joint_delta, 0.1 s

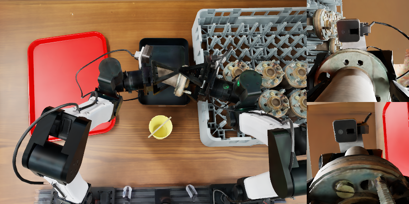R joints 5 96 32 61 -64 88, 335 -63 206, 33 94 -2, -5 -1 -100, 93. L joints -18 106 46 59 64 -88, 338 -37 216, 10 -100 0, 0 0 100, 66. Camera 42 30 909, 30 -1 -95, -3 -100 0

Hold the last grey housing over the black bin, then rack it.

R501492507493496498459 L500511495500495496501
